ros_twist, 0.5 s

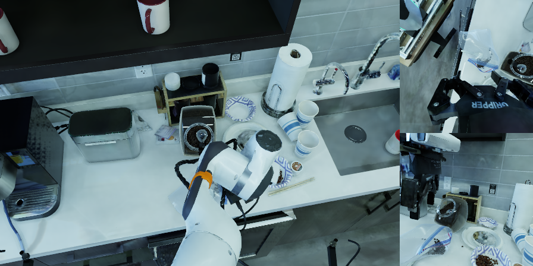R 406 -1 228, 3 17 -98, 78 61 13, 89. Camera -53 21 1251, 53 11 -84, 21 -98 0

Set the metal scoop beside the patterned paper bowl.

twist: {linear: {x: 0.104, y: 0.073, z: 0.020}, angular: {x: 0.68, y: 0.04, z: -1.36}}
gripper: {position: 0.089}
